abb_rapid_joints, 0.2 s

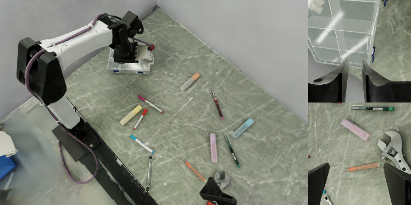R joints 20 34 25 -20 8 39, 239 -220 142, 86 17 -48, -12 -86 -50, 89. L joints 10 105 82 -59 -3 56, 345 401 94, 16 7 -98, -71 -69 -17, 22. Camera 162 4 748, 21 22 -95, 72 -69 0
T_ROB_R: MoveAbsJ [19.9,34.4,24.7,-19.9,8.1,38.5], vmax, fine, tool0;
T_ROB_R: g_MoveTo 88.6;
T_ROB_L: MoveAbsJ [9.5,104.5,82.4,-58.8,-3.3,55.6], vmax, fine, tool0;
T_ROB_L: g_MoveTo 21.9;

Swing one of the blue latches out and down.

T_ROB_L: MoveAbsJ [9.5,104.4,81.9,-58.9,-3.5,55.5], vmax, fine, tool0;
